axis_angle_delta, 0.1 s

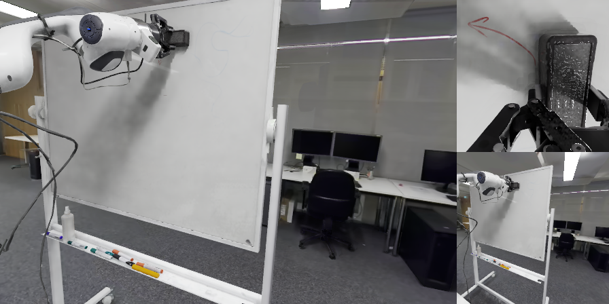R 598 -161 966, 98 -1 21, -21 -1 98, 50. Camera -180 -734 713, 91 38 -17, 39 -92 5

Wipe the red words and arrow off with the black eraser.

position: 0.5 0.2 -4.5; rotation: -0.21 0.93 0.30 1.9; gripper: 1.1
